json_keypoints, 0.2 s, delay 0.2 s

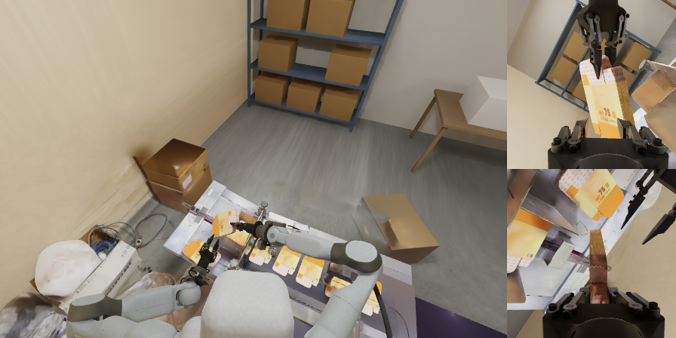R 572 95 300, 44 73 -51, -37 67 64, 24. L 494 177 274, 97 -22 -7, -17 -49 -86, 45. Camera -58 -47 1362, 70 4 -71, 8 -100 1
{"right": {"points": [518.5, 6.6, 362.1, 579.8, 80.0, 286.3, 563.7, 109.5, 314.6]}, "left": {"points": [377.5, 202.9, 282.7, 488.7, 160.9, 246.3, 499.9, 192.6, 301.9]}}

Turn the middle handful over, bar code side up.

{"right": {"points": [521.0, 6.2, 365.4, 581.6, 89.4, 302.8, 565.1, 100.5, 304.8]}, "left": {"points": [388.4, 205.9, 310.8, 493.0, 161.1, 260.4, 511.5, 188.9, 316.6]}}
